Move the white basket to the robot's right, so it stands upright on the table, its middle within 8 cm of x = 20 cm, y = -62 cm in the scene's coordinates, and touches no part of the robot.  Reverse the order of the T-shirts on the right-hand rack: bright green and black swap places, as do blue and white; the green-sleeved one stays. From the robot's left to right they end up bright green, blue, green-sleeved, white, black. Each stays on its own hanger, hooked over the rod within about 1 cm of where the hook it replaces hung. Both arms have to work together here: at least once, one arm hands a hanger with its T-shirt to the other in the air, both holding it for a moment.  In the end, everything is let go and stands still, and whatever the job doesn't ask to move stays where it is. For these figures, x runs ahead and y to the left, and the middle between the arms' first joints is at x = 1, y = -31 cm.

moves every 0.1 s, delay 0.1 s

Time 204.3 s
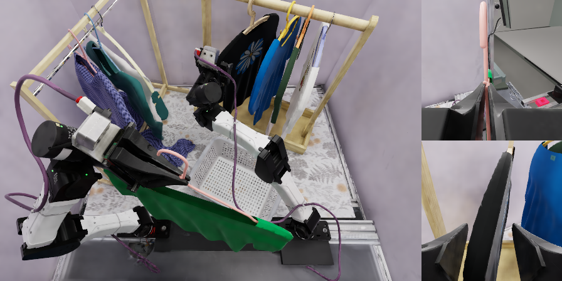C558 R507635416547478586587497452058 L487586286589469467466501406005

R529477493503504506484
R528475492503503506488
R527475492503503506500
R525476492503502507500
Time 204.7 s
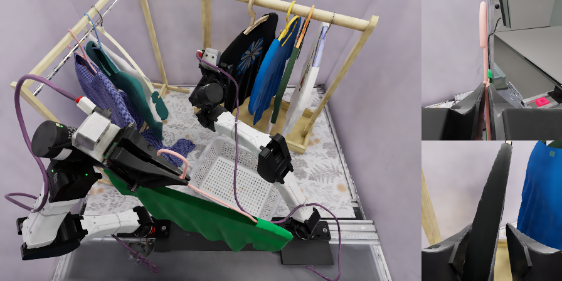C558 R510638417548479585586493450042 L487586286589469467466501406005

R522476493503502507500
R520477493503502506500
R518477493503502505500
R517478493503502505500
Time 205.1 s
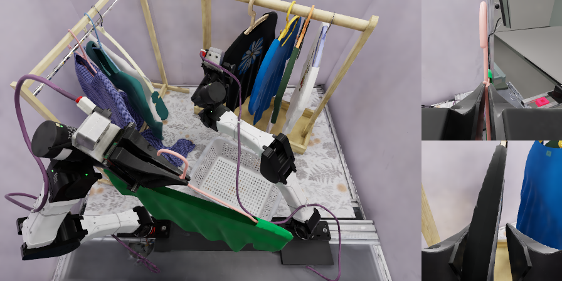C558 R511638417548479585586495450042 L487586286589469467466501406005

R517478493503502505500
R517477493503502505500
R516478494503502505500
R512484495502501504500
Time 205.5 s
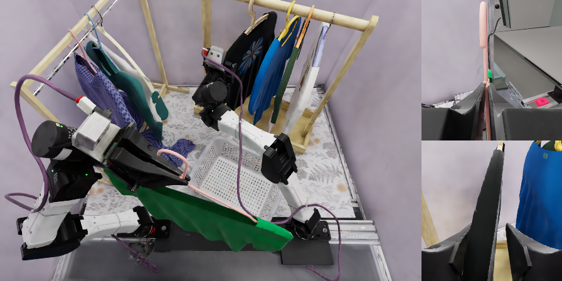C558 R513635416549479585586497450042 L487586286589469467466501406005

R507493498
R501502500
R497508502497501498500
R496510503497501498500
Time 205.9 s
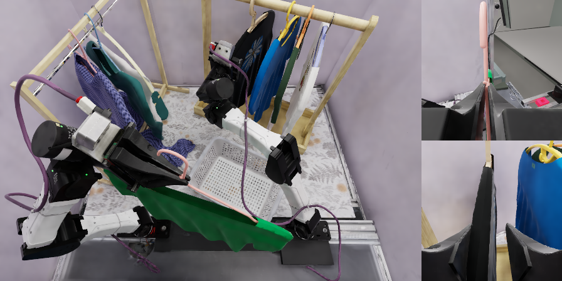C558 R516629414550478584586503449042 L487586286589469467466501406005

R496509503498500498500
R496508503
R496507503
R496507503
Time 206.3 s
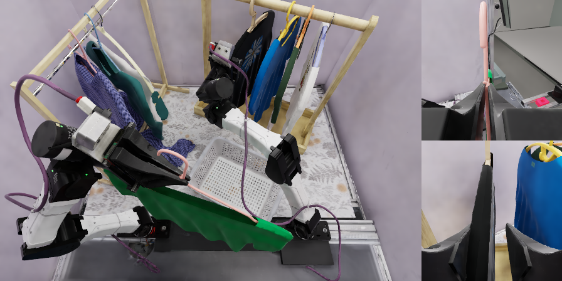C558 R517630414551479584586502448042 L487586286589469467466501406005

R496507503
R496506503
R496506502
R497506502
R497505502
R498502501
hold
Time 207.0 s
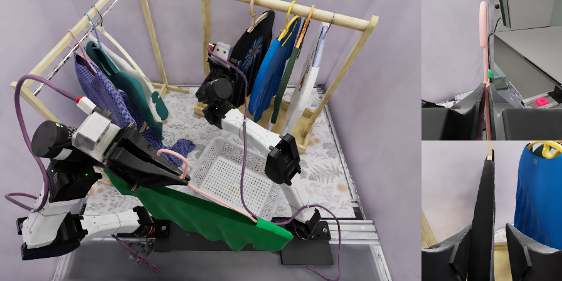C558 R516632415550480584586500448042 L487586286589469467466501406005

R500497499
R500497499
R500497499
R500497499501500500460
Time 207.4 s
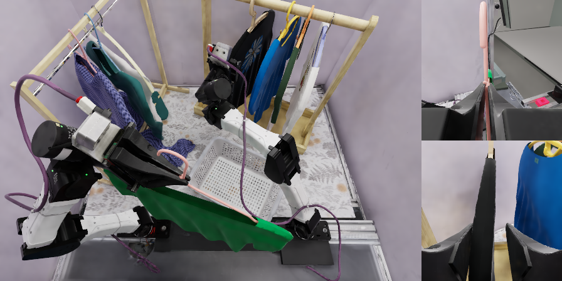C558 R516632415550480584586499448042 L487586286589469467466501406005

R500497499501500500460
R500497499501500500472
R501497499501500501484
R501496499501500501484
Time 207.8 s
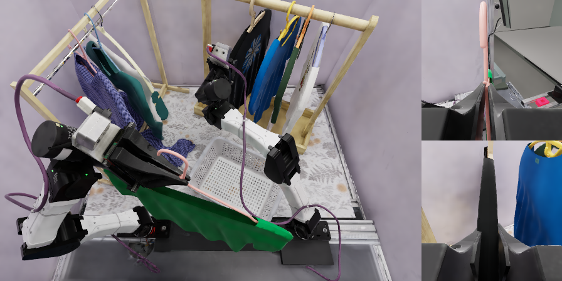C558 R515633415550479584586499449016 L487586286589469467466501406005

R501496499501500501484
R501491498
R501485498
R501485498
R501486498
R501488498
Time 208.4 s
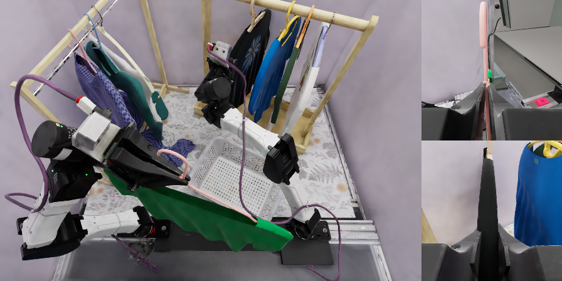C558 R516632415551480584585500448016 L487586286589469467466501406005

R501489498
R501489498
R501489498
R501489498
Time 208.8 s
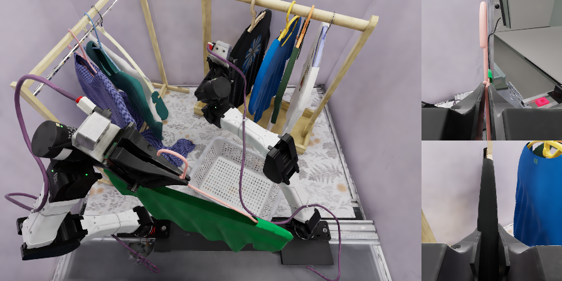C558 R516632415551480584585500448016 L487586286589469467466501406005

R501490498
R501491499
R500493499
R500494499
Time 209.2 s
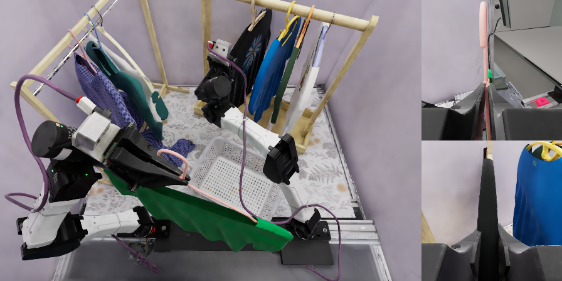C558 R516631415551480584585499447016 L487586286589469467466501406005

R500495499
R500496500
R500496500
R500496499
R500496499
R500496500
R500496500
R500496499
R500497499
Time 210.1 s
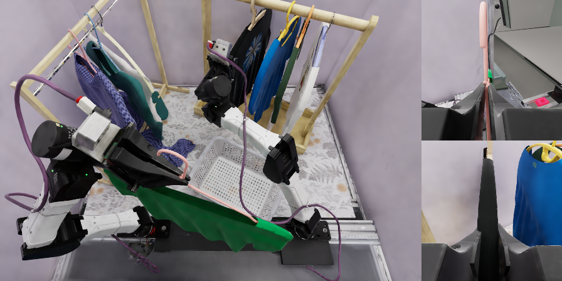C558 R516630415551480584585499448016 L487586286589469467466501406005

R501497499
R501498499
R501498499
R501498499
R502498499
R501496497500499501490
R500494496500497501490
R500490490500496501490
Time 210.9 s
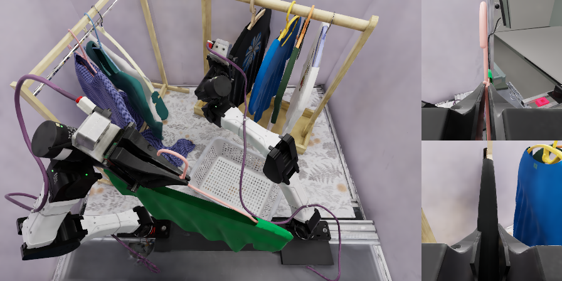C558 R516630415550479584586499448016 L487586286589469467466501406005

R502487484500494501490
R501487479500493501490
R499487476501492501490
R498488473501492502490
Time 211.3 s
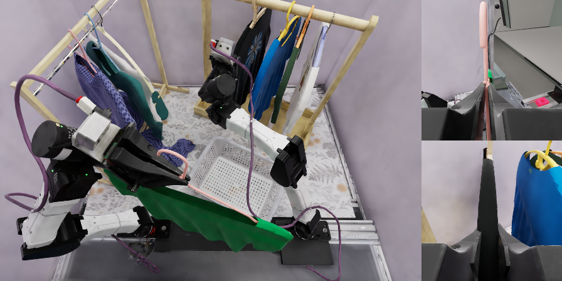C558 R517626411547480586587498452016 L487586286589469467466501406005

R498491473501492501490
R496498473500491500490
R494503474499490499490
R492503473499488499490
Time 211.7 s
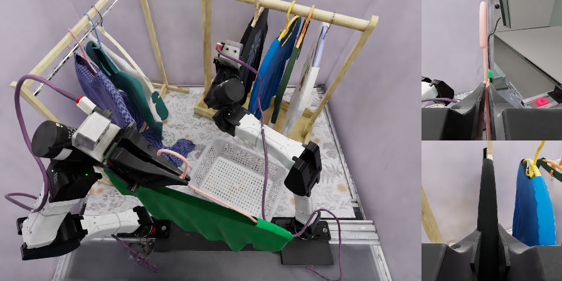C558 R519620402540478589591500459016 L487586286589469467466501406005

R490502472499485499490
R490500470499483499490
R490499469499482500490
R490499468499481500490
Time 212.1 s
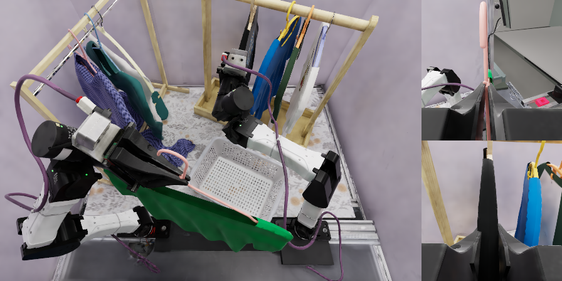C558 R518618393529477593595499470016 L487586286589469467466501406005

R490502468498480500490
R491506468497479499490
R491507468497479499490
R493506467497479500490
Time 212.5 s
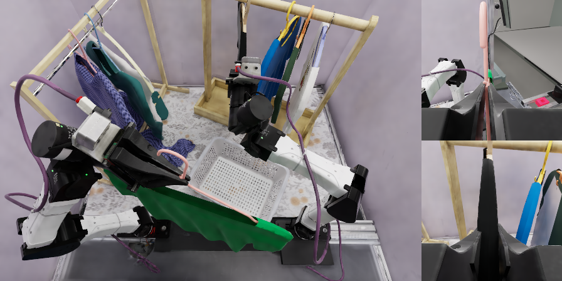C558 R518613380506476597600498493016 L487586286589469467466501406005

R496507467497479500490
R500509468496480499490
R502510469496480499490
R506511469495480499490
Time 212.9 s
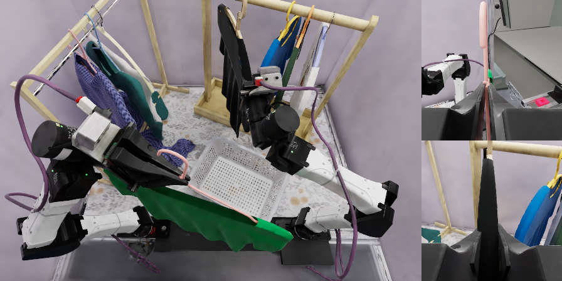C558 R520610368483475595599498517016 L487586286589469467466501406005

R508511469495480499490
R514512467495480499490
R519513467495480499490
R527513466494482499490
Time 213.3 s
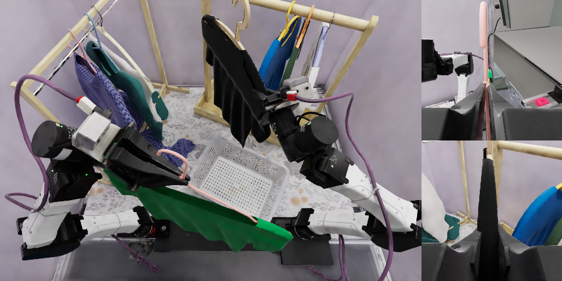C558 R527608355461476589592497540016 L487586286589469467466501406005

R533511466494484499490
R538509465494488499490
R540508464494490499490
R541504462495493500490
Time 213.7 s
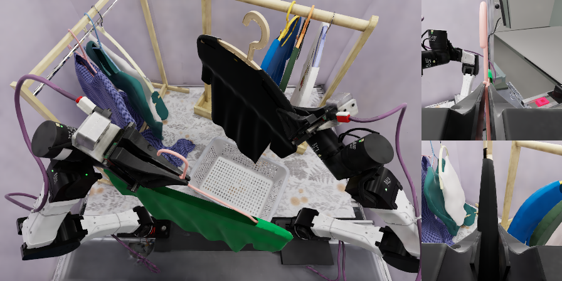C558 R538608342445477580583496556016 L487586286589469467466501406005

R543498461496495502490
R544492457498497504490
R543491459499498505490
R541493459499500506490
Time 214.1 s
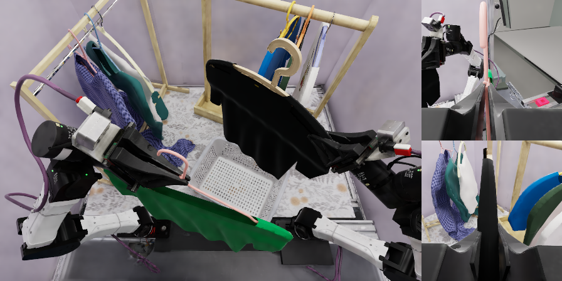C558 R554609324435478572575496566016 L487586286589469467466501406005

R539494458499501506490
R537494456499504507490
R536493456499508508490
R533494456500511509490
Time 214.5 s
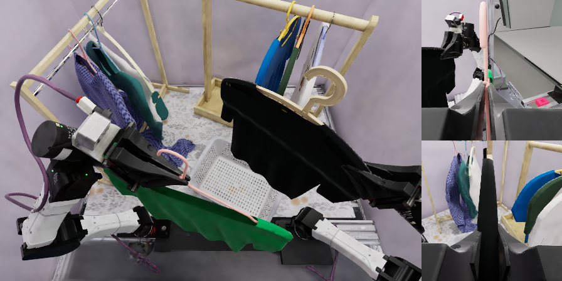C558 R569609303432473568572496570016 L487586286589469467466501406005

R532494456501513509490
R531495457502517509490
R531495458502519509490
R532495461503522509490
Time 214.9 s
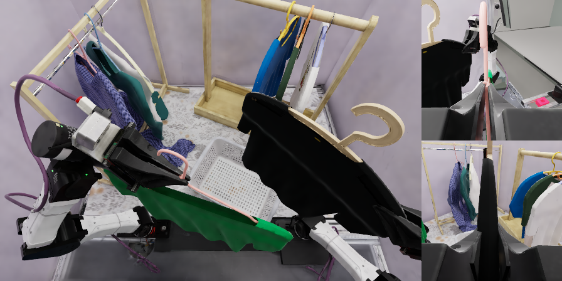C558 R579611281439464571577496564016 L487586286589469467466501406005

R533495465503524509490
R534494473503524508490
R534493480503524508490
R533491494501524508490
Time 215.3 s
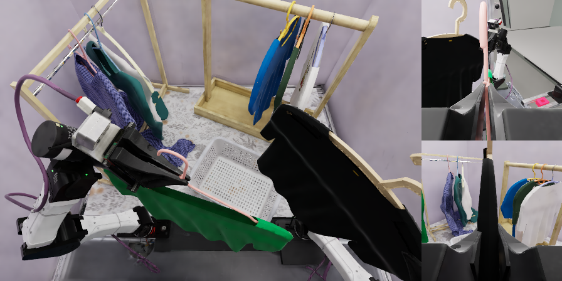C558 R586613261450454573584494553016 L487586286589469467466501406005

R531488505499524507490
R528486516497524506490
R526483522496523506490
R522478530495522506490
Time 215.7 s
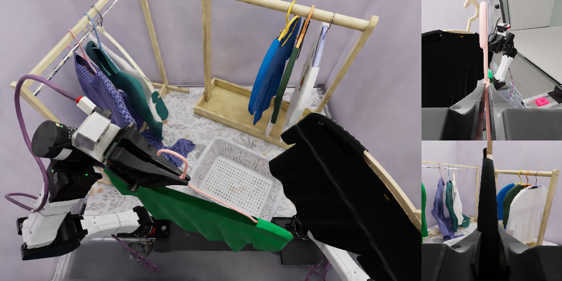C558 R592616251459447574589493545016 L487586286589469467466501406005

R519476533494520505490
R518475534494519505490
R517474534494518505490
R515472535494517505490
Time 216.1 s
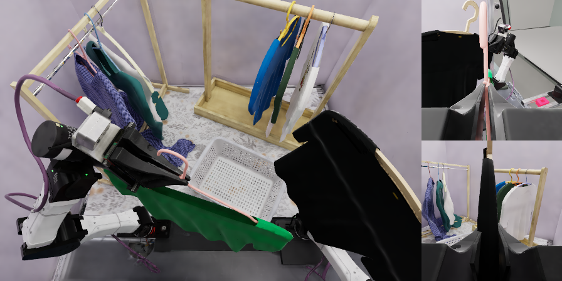C558 R594618251464448577592494538016 L487586286589469467466501406005

R513471534495516505490
R512471534495515505490
R511471532495514505490
R511470531496514505490
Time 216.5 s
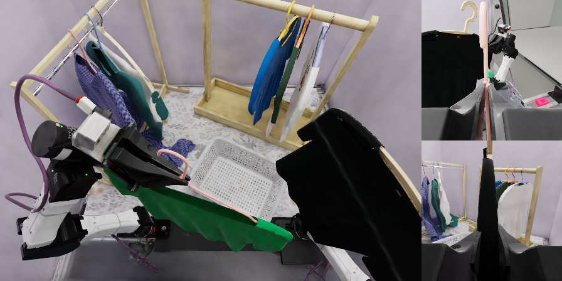C558 R595618252467448579593494536016 L487586286589469467466501406005

R511471531496514505490
R511471531496513505490
R510471530496512505490
R509473526497511505490
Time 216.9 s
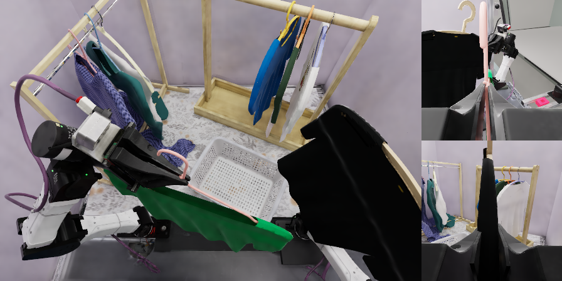C558 R596617253469449580594495533016 L487586286589469467466501406005

R509477518499509505490
R509485508501507504490
R509493498503504504490
R507499493503502503490
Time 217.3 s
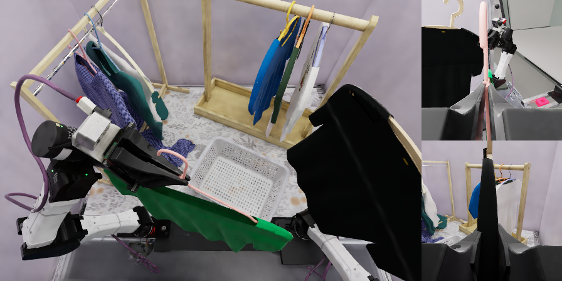C558 R596611261476453585597498526016 L487586286589469467466501406005

R504501493
R502503492
R500505494
R499505495
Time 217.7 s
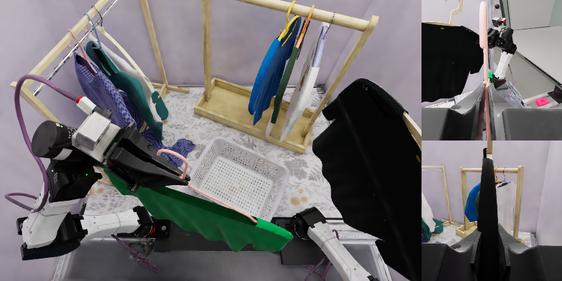C558 R598609261481451585597501523016 L487586286589469467466501406005

R498505497
R499505496
R499505497
R499505497
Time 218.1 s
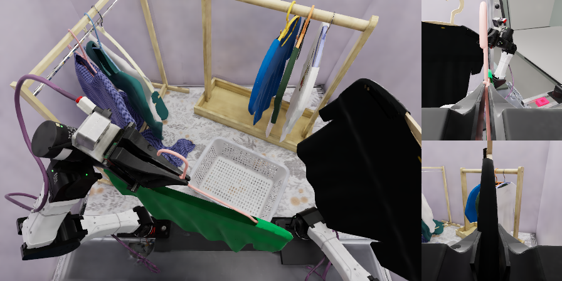C558 R598609261481450585597501523016 L487586286589469467466501406005

R499505498
R498504500
R498503501
R498501501
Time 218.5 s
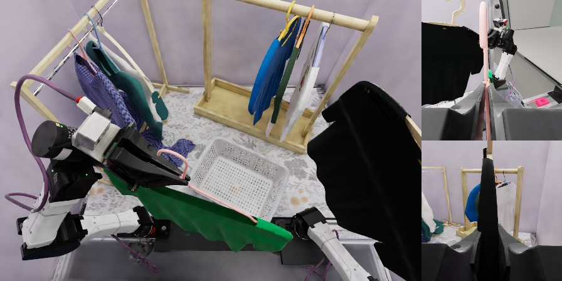C558 R599610260480450584597500523016 L487586286589469467466501406005

hold
R499500502
R499499502
R500498502
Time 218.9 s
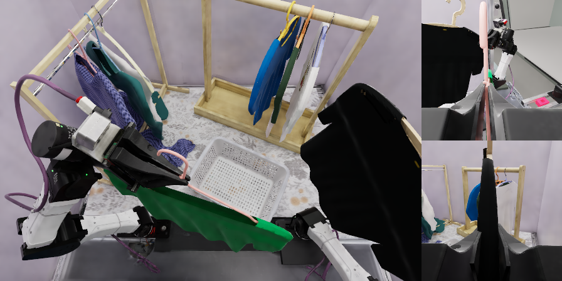C558 R598611260479451584597500524016 L487586286589469467466501406005

R500498500
R501497505500502500490
R502496510499503500490
R503495520497506500490
R504493528496509500490
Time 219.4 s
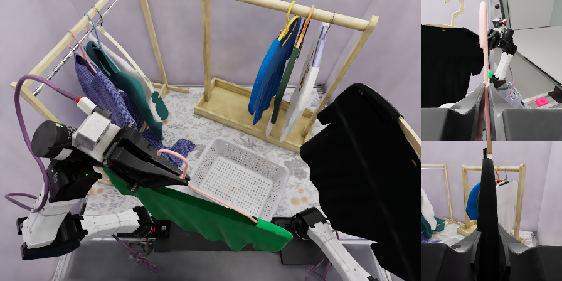C558 R598611260479451585597500524016 L487586286589469467466501406005

R504492536495511500490
R507489540496512501490
R509487529500511501490
R509486529501511502490
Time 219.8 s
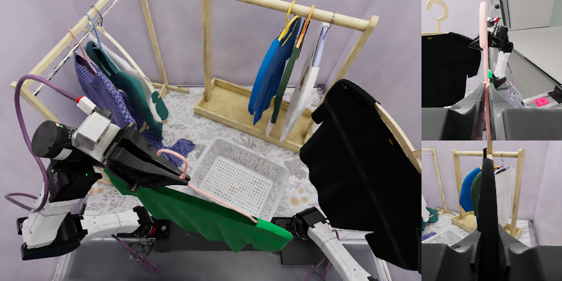C558 R596612274483464592598500518016 L487586286589469467466501406005

R509485529502511502490
R508484532502511502490
R507486537501510501490
R506487539501510501490
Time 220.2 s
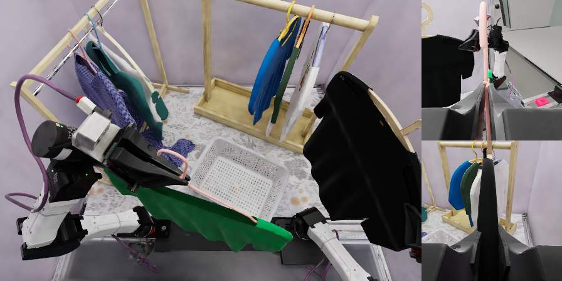C558 R595612285490470595599501511016 L487586286589469467466501406005

R506487541501510501490
R504489543501510501490
R504489543501509501490
R503489545501509501490
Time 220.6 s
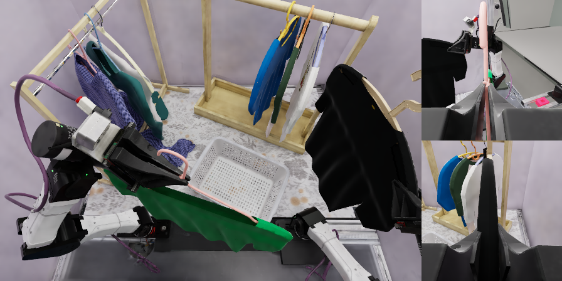C558 R595613296496475597600501505016 L487586286589469467466501406005

R501490546501509501490
R498490549500509501490
R496492550500509501490
R495492551500509501490
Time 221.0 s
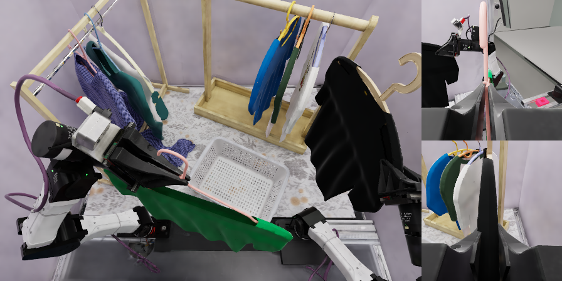C558 R594615311502479598600502498016 L487586286589469467466501406005

R494493550501509501490
R495492545502509502490
R494492544502510502490
R494492544503511502490
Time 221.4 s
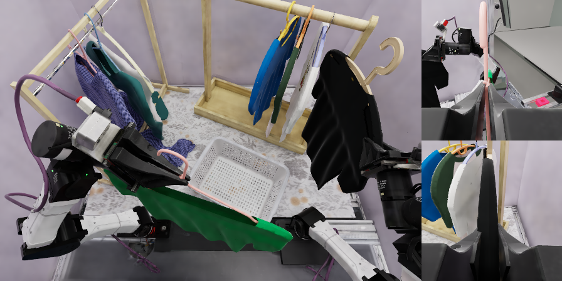C558 R591616326507483598600501493016 L487586286589469467466501406005

R496492537503511501490
R496494539503511501490
R496495539503512501490
R499494530504510501490
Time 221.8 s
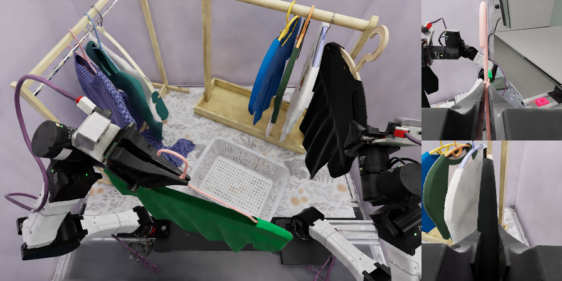C558 R587617339515485598599502485016 L487586286589469467466501406005

R498495531504511500490
R497496531505511500490
R497496533506512500490
R496499535505512500490
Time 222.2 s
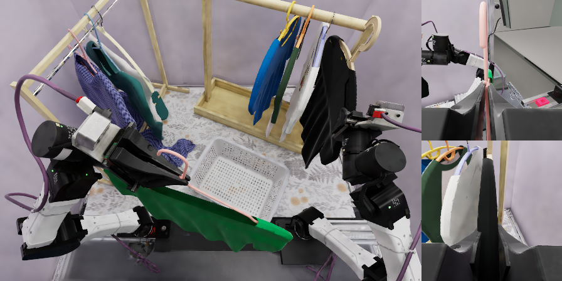C558 R585618348522485596598502478016 L487586286589469467466501406005

R498499532505511499490
R499498527506509499490
R503498521506507499490
R505497518507506499490
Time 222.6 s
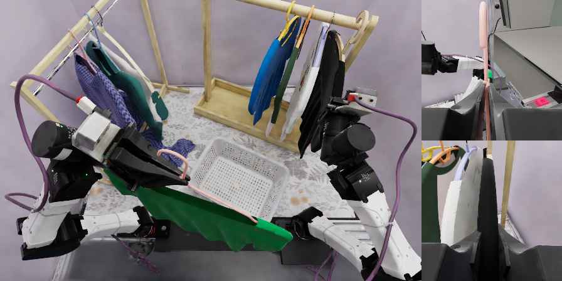C558 R582622362530484594595500470016 L487586286589469467466501406005

R509499519505504499490
R509500519505502499490
R509502521504500499490
R506505523503498499490
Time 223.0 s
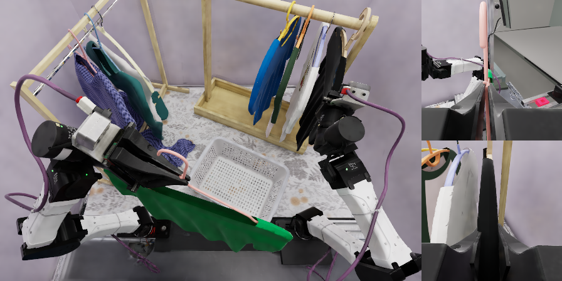C558 R585624369536481591593500463016 L487586286589469467466501406005

R504507523503497499490
R502507521503497500490
R500505515503496500490
R500503510504497501490
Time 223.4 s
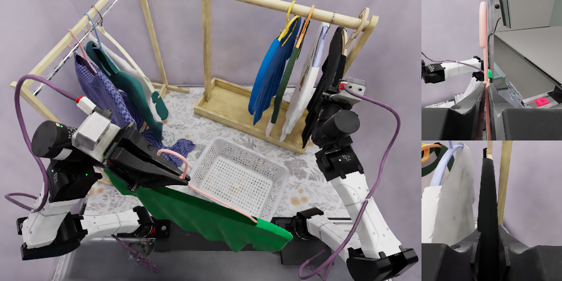C558 R588628376537482591592498462016 L487586286589469467466501406005

R500500506504498501490
R501500504505498501490
R501500504504499501490
R501502502503499501490
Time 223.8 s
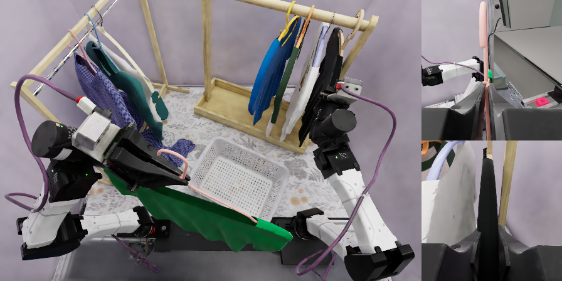C558 R588631378536481591593498463016 L487586286589469467466501406005

R501503501
R501505501
R501505500
R501504499
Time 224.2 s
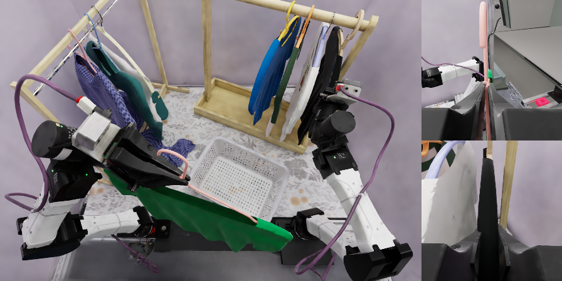C558 R588631379536480591593499464016 L487586286589469467466501406005

R501503499
R501503499
R501503499
R501503499
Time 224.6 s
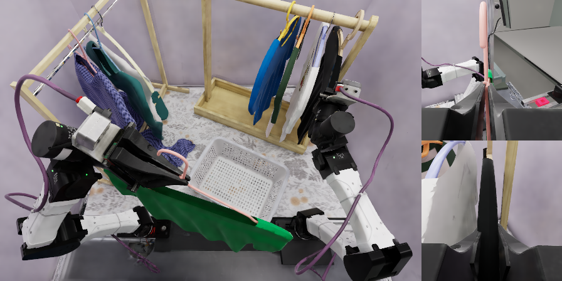C558 R588632379535479591593500464016 L487586286589469467466501406005

R501503498
R501503498
R501502498
R501502499
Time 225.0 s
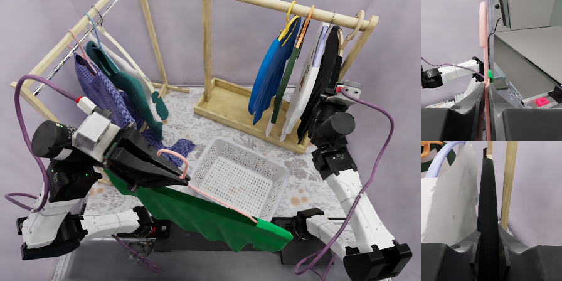C558 R588632379535479591593501464016 L487586286589469467466501406005

R501502500
R501502500
hold
hold
hold
R501502500
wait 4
R500502500499501500520
R500502501498501499520
R500501494497502499519
R499500488495503499500
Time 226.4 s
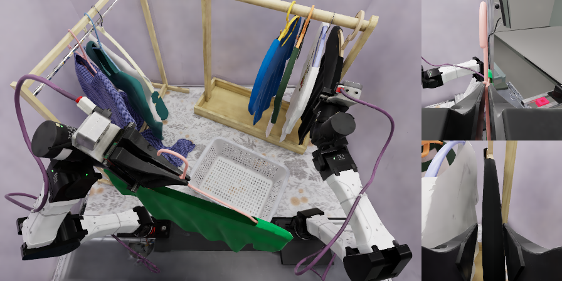C558 R589632379535479591593500464034 L487586286589469467466501406005

R489489480495496498500
R478476475496489498500
R474459469497481498500
R474451467497475499500
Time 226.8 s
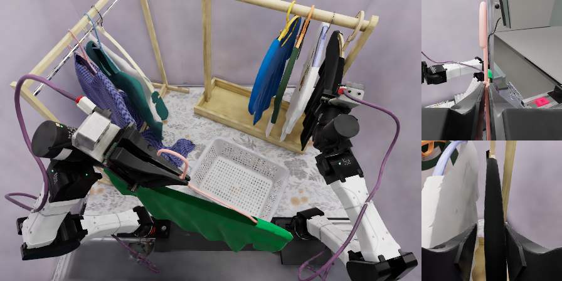C558 R587628373532481593594499467035 L487586286589469467466501406005

R466456467496469499500
R458466469494465499500
R445485474490461497500
R438494476488458497500
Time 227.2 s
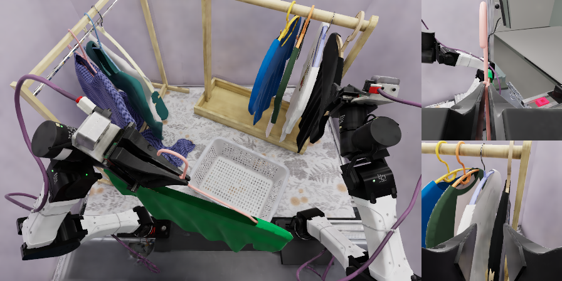C558 R582609362513476596599502487035 L487586286589469467466501406005

R434499476486456496500
R433501476485456496500
R434501473486456495500 L501500502
R436501468487456495500 L502500504500499499496
